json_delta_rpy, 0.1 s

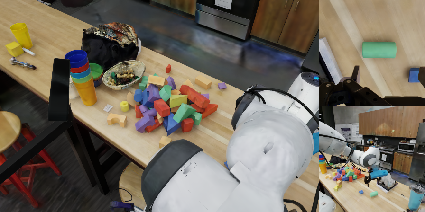R 374 -157 116, 0 1 -100, -76 65 0, 88. Camera -205 -21 860, 62 30 -73, 42 -91 -2

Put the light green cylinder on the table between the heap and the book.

{}
